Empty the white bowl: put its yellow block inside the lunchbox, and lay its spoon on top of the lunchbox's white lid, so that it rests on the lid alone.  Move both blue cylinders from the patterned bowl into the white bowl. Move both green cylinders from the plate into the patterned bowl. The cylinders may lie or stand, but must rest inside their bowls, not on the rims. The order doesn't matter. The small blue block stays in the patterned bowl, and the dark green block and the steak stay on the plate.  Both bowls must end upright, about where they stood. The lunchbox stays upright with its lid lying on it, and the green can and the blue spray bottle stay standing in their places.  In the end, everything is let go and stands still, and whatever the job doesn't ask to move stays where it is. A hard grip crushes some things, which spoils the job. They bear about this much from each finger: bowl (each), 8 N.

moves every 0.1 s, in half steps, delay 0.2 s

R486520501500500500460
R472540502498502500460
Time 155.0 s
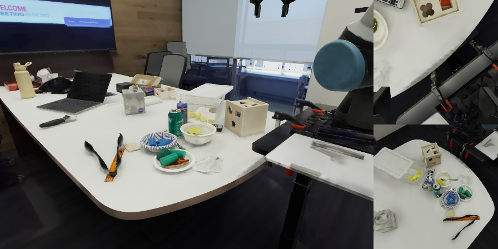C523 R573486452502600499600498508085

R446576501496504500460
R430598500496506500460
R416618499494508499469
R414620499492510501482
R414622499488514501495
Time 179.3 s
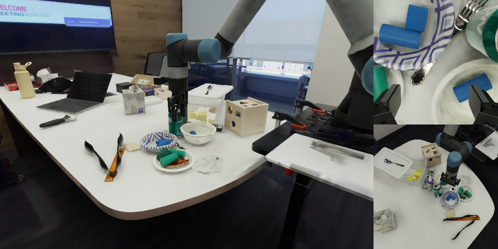C523 R488574444505600498548499587066

R444528473497520492500
R479528488498506498500
R490512495
hold
hold
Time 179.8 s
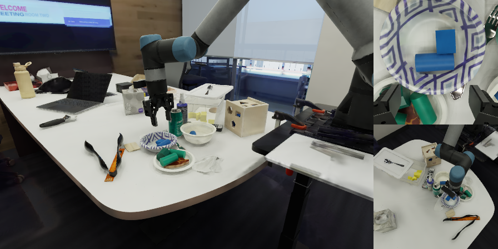C523 R476577439509599494562500579066

hold
R498520500502498500500
R498542500
R498576502504490502500
R500592502506486505500
R502590500504486502500
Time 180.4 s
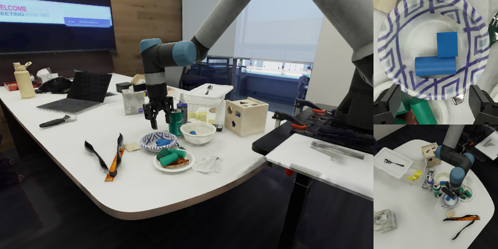C523 R475583439508600495561499579066

R504576498502494500500
R504554498
R504542498
R502520498500498500460
R502508500500498500460
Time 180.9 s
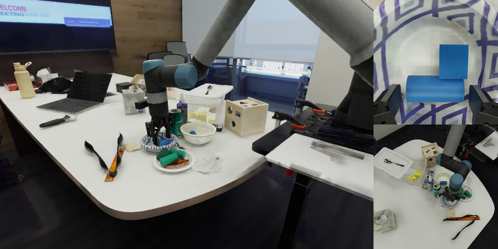C523 R476599439507600497556499583066

R502500500500500500460
R502500500500500500460
R502500500500500500460
R502500500500500500460
hold
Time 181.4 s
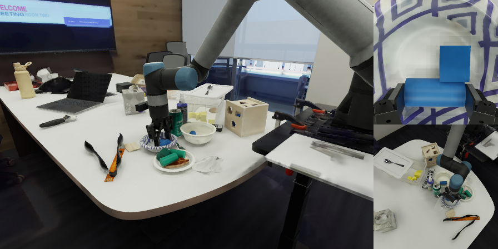C523 R476599439507600497555499583056

R500482500
R498462502
R516426505500494500490
R536406507500486500490
R571404518500472500490
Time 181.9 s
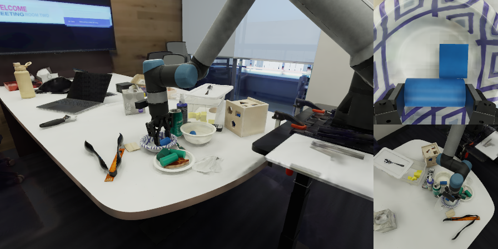C523 R476594439507600497555499583056

R592418528502464500490
R609448542502456500490
R608464550502452500490
R607496560500452500490
R607514565500454500490
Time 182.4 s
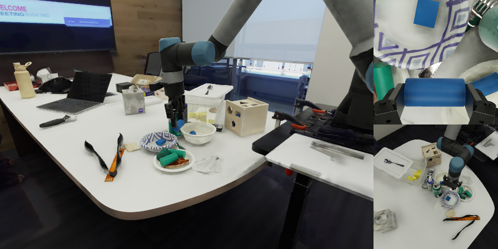C523 R496579445508600499530498596056

R591552562500466500490
R575576557500474500490
R543584534500486500490
R525576518500494500490
R508554503
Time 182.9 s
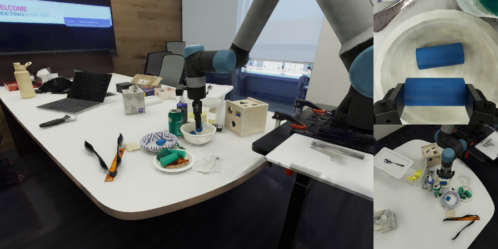C523 R515590457507600501504499600056

R506544503
R504524502502500498514
R504514502500500498510
R502504502500500500510
R500502502500500500506
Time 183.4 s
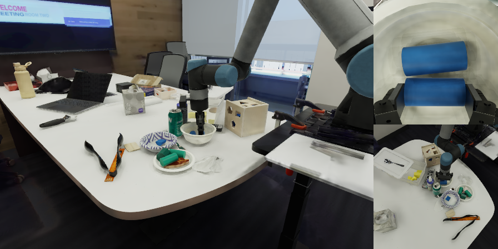C523 R516598457508600501503498600060

hold
hold
hold
hold
R498478500
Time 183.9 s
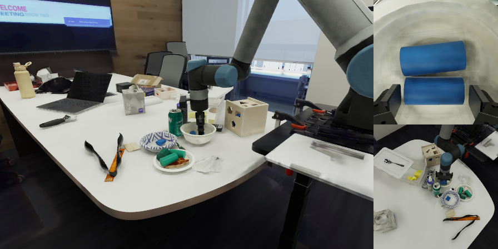C523 R516598457508600501503498600066

R496454500
R486420477500510502500
R474402452500520502500
R455410416500536504500
R445428397501546506500
R437452388501558508500
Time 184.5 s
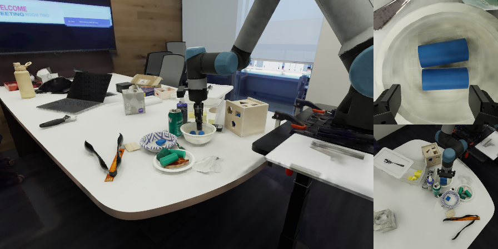C523 R512583450508600500514499599066

R437458390503564508500
R433468392501566506500
R431470390503564506500
R424478385503554506500
R422486381503546506500
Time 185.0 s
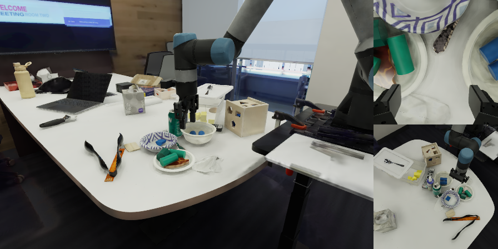C523 R498575426503600500559499581066

R436510404502530504500
R456528432502520502500
R479526470500508500500
R489510485
hold
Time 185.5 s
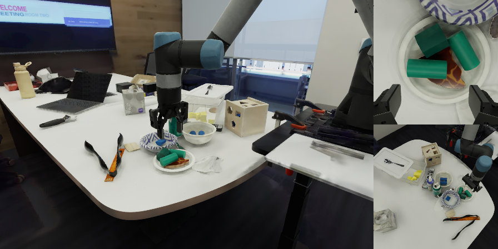C523 R485577407500600501577499564066

hold
hold
R496530500
R494560499500504500500
R494590497498506500500
R494594497498508500500
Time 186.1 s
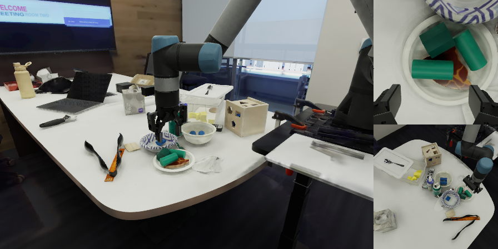C523 R485582407500600501577499564066

R496576498
R498556500
R500524500500500500460
R498508500500500500460
R498496500500500500460
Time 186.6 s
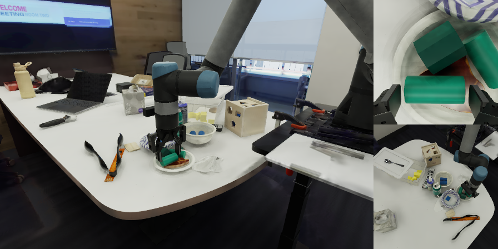C523 R484597407500600500579500561065

R498498500500500500460
R498498500500500500460
R498498500500500500460
hold
hold
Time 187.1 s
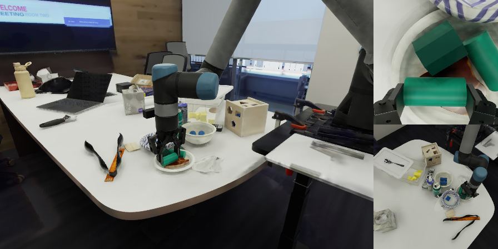C523 R484597407501600500579500561056

R500476500
R500456500
R489430513502490502490
R480422524502482502490
R463436555504458504490
R453456578503444506490
R450484592503428508490
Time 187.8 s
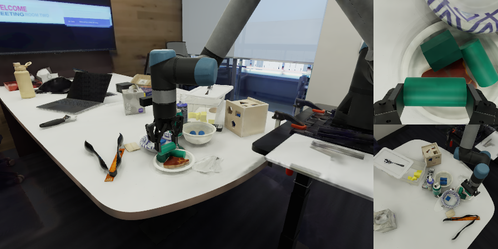C523 R481584410499600501572500569056

R456496587503424508490
R463512581501420510490
R463518581501420510490
R463538583499428510490
R461552583499434508490
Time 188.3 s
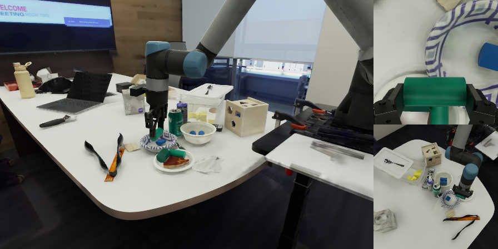C523 R471583429491600500520502598056

R471566560497456506490
R479568536498470502490
R491560513498490500490
R493548507
R500528502500502500514
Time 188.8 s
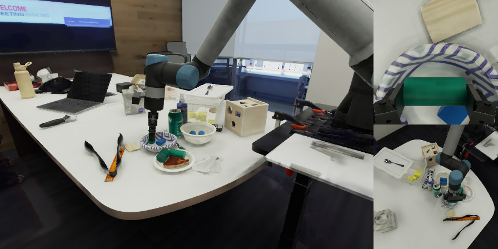C523 R464595440488599495485503599056

R500516502500500500510
R502508502500500500510
R502506502500500500506
R502506500
R502506500
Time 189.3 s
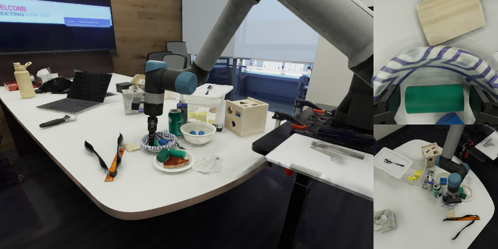C523 R463598441488599496486503599066

R504506500
R504504500
hold
hold
hold
